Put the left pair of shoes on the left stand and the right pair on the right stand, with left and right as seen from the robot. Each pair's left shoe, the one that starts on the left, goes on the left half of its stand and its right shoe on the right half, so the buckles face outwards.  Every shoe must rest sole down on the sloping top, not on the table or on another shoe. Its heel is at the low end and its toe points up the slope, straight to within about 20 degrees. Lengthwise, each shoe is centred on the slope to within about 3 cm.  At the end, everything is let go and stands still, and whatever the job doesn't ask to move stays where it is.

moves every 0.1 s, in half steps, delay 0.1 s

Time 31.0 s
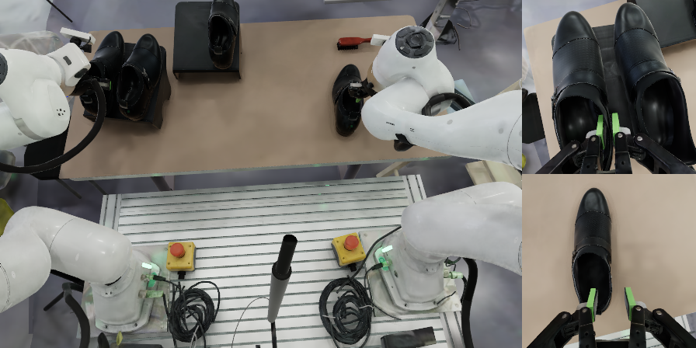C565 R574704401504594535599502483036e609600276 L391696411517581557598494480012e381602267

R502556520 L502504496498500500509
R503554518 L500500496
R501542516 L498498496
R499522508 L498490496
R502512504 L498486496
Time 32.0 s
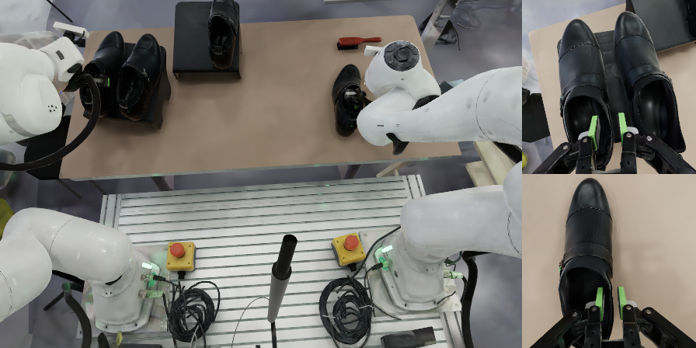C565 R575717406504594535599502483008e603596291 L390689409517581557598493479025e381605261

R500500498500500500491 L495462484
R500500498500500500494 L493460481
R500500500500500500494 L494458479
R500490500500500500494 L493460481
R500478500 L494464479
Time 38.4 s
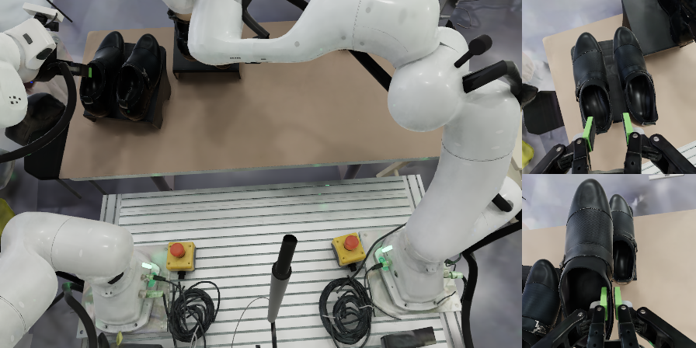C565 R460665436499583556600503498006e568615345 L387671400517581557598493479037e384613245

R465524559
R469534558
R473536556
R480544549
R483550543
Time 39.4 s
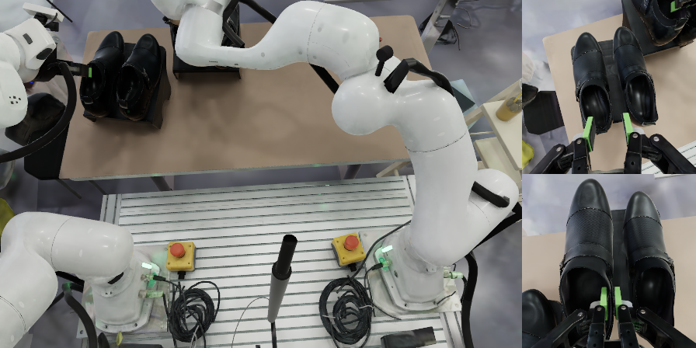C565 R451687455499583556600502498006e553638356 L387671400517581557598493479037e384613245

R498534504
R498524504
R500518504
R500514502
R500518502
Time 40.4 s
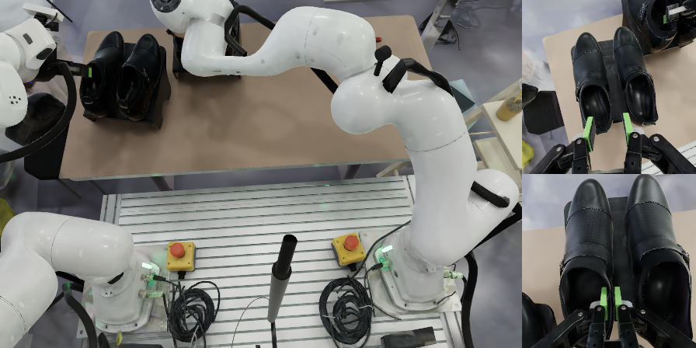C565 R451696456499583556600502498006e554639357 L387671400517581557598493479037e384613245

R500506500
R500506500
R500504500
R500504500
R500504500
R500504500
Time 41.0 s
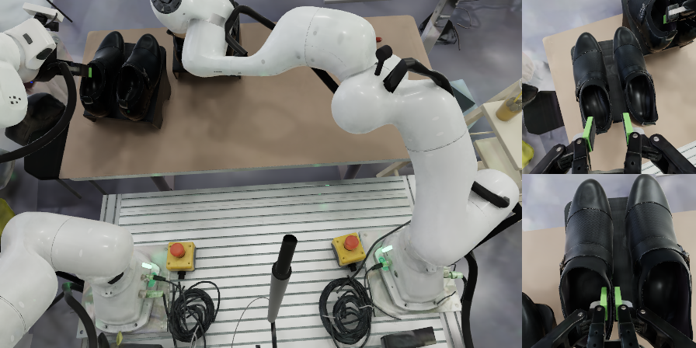C565 R451696456499583556600503498006e554639357 L387671400517581557598493479037e384613245

R500504500
R500504500500500500518
R500504500500500500518
R500504500500500500517
R498496502500500500509
R500482498
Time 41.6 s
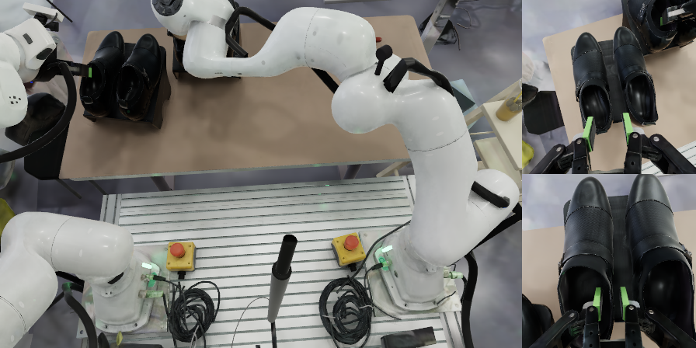C565 R451697456499583556600503498023e554639357 L387671400517581557598493479037e384613245

R501474492
R501444482
R502422474
R503406462
R504408456
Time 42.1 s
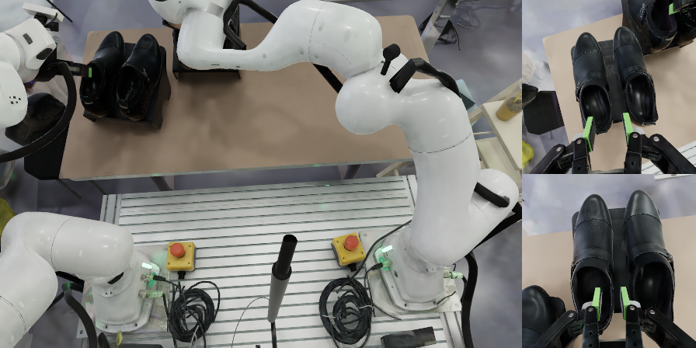C565 R451683452499582557600503498024e555635355 L387671400517581557598493479037e384613245

R503436466498500500512
R502462476498500500512
R501492492498500500510
hold
hold
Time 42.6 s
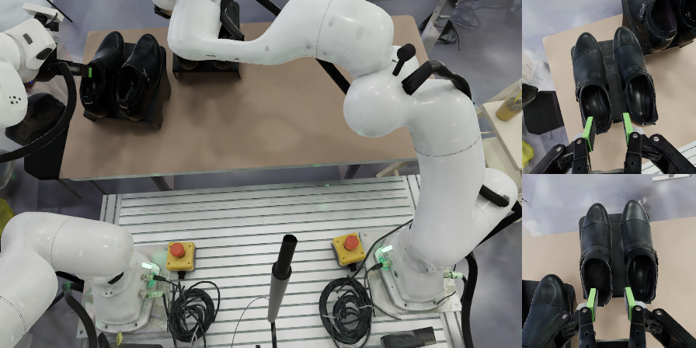C565 R451671446499583556600503498036e556629351 L387671400517581557598493479037e384613245

hold
hold
hold
hold
hold
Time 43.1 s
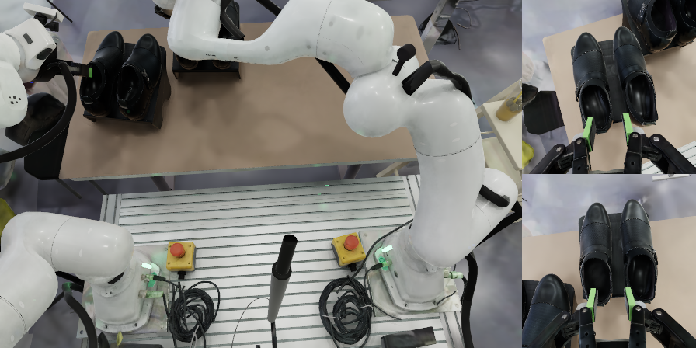C565 R451671446499583556600503498036e556629351 L387671400517581557598493479037e384613245

hold
hold
hold
hold
hold
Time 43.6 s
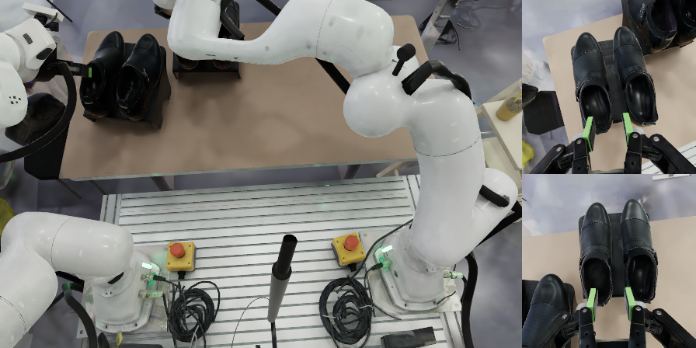C565 R451671446499583556600503498036e556629351 L387671400517581557598493479037e384613245

hold
hold
hold
hold
hold
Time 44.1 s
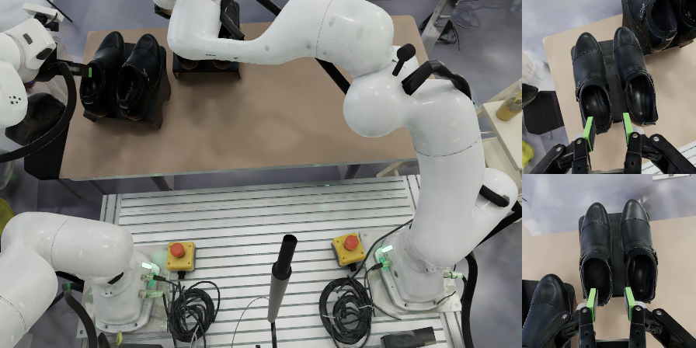C565 R451671446499583556600503498036e556629351 L387671400517581557598493479037e384613245

done
